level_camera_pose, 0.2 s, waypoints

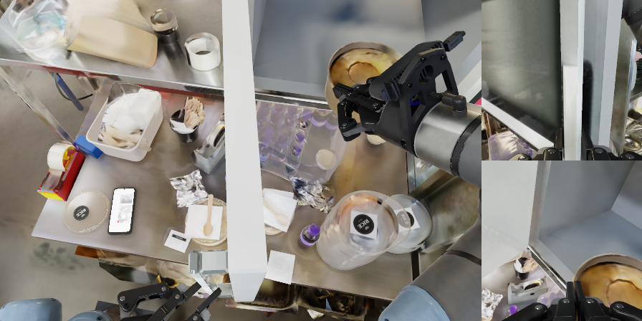R 158 414 329, -41 53 74, 77 -23 59, 4. L -43 445 43, 70 18 69, 70 0 -72, 20. Camera 1040, 0 89 45, 100 0 0
R539604332459553574577477559004 L489611261570518569570500428020

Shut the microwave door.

R539605350456552573575477562000 L489611261570518569570500428000
